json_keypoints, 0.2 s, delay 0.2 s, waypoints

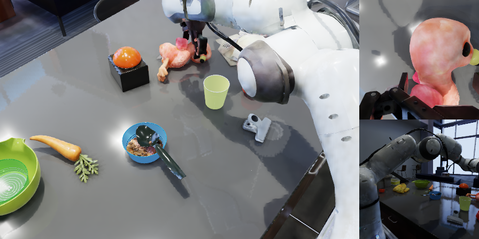R 707 -410 58, 16 -6 -98, -88 45 -17, 84. Camera 128 346 760, 43 -51 -74, -77 -64 0
{"arm": {"points": [687.4, -402.4, 176.0, 752.5, -433.2, 66.7, 661.0, -386.8, 48.8]}}

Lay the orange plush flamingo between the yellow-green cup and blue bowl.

{"arm": {"points": [695.2, -404.6, 149.3, 739.7, -426.7, 35.8, 686.5, -397.8, 25.9]}}
